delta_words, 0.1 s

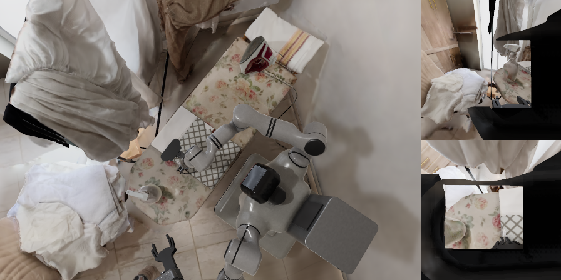R -130 1332 77, -25 97 -3, 57 17 80, 9. L -208 1272 -245, -44 55 71, 84 -2 54, 62. Camera 1408, 0 99 14, 100 0 0

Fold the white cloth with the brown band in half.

R down 2 near 1 tipaway 0 close 9
